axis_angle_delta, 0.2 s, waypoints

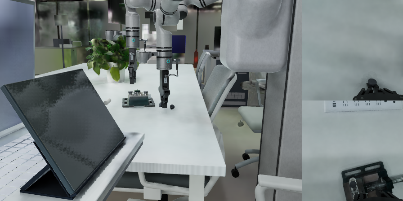R 420 -184 104, 1 0 -100, -3 -100 0, 31. L 277 -50 32, -1 -1 -100, 30 -95 0, 10. Camera 207 1005 283, 11 -97 -22, -99 -11 0

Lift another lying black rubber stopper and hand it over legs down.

right position: -0.3 -1.4 0.4; rotation: -0.01 0.02 -1.00 3.5; gripper: 3.1
left position: 0.0 0.0 0.3; rotation: 0.00 -0.02 -1.00 18.5; gripper: 0.0
